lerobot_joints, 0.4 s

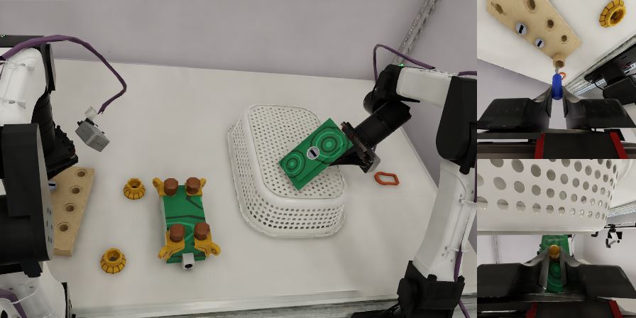R joints -6 119 90 -84 -42 58, 315 -196 127, -23 69 -69, -95 -31 0, 22. L joints 5 82 71 -78 -2 60, 215 362 141, -1 3 -100, -82 -57 -1, 21. Camera -249 190 731, 66 -24 -71, -15 -97 19
{"right_j1.pos": -5.6, "right_j2.pos": 118.5, "right_j3.pos": 90.0, "right_j4.pos": -83.8, "right_j5.pos": -42.1, "right_j6.pos": 57.6, "right_grip.pos": 24, "left_j1.pos": 5.2, "left_j2.pos": 82.4, "left_j3.pos": 70.6, "left_j4.pos": -78.4, "left_j5.pos": -2.2, "left_j6.pos": 60.2, "left_grip.pos": 23}

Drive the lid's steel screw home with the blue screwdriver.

{"right_j1.pos": -5.6, "right_j2.pos": 118.5, "right_j3.pos": 90.0, "right_j4.pos": -83.8, "right_j5.pos": -42.1, "right_j6.pos": 57.6, "right_grip.pos": 0, "left_j1.pos": 6.4, "left_j2.pos": 81.0, "left_j3.pos": 69.3, "left_j4.pos": -76.8, "left_j5.pos": 0.9, "left_j6.pos": 60.2, "left_grip.pos": 0}
